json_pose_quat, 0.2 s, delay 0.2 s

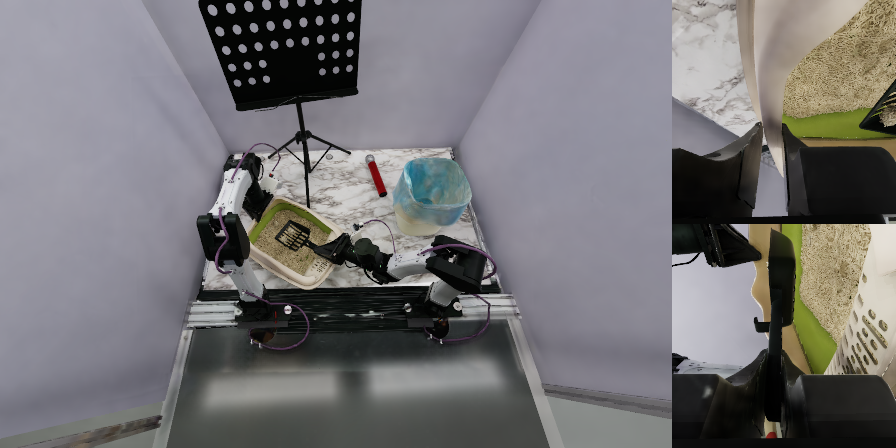R 183 93 146, 53 82 -21, -10 -19 -98, 12. L 322 332 142, 2 -1 -100, -52 -86 0, 18. Camera -156 27 961, 47 1 -88, -2 -100 -2
{"right": {"position": [0.183, 0.093, 0.146], "rotation": [0.601, -0.748, 0.214, -0.183], "gripper": 0.012}, "left": {"position": [0.322, 0.332, 0.142], "rotation": [0.001, 0.963, -0.268, 0.009], "gripper": 0.018}}

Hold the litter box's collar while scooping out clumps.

{"right": {"position": [0.183, 0.093, 0.150], "rotation": [0.604, -0.745, 0.214, -0.186], "gripper": 0.000}, "left": {"gripper": 0.000}}
